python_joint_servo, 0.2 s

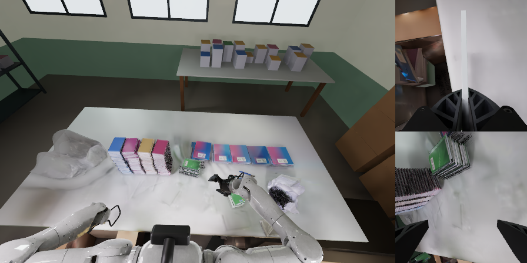R joints 17 -7 -28 -114 171 28 -33, 410 -188 226, 36 61 -71, -36 -61 -71, 89. L joints 66 22 -27 -128 -161 -28 52, 217 511 107, 11 44 -89, 98 -20 3, 6. Camera -57 -70 1206, 69 0 -72, 3 -100 3
right.servo_j([0.293, -0.116, -0.491, -1.991, 2.976, 0.491, -0.576])
right.gripper.move(0.089)
left.servo_j([1.159, 0.386, -0.470, -2.236, -2.811, -0.483, 0.906])
left.gripper.move(0.006)

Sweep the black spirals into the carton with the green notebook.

right.gripper.move(0.090)
left.servo_j([1.130, 0.389, -0.527, -2.323, -2.787, -0.385, 0.884])
left.gripper.move(0.000)
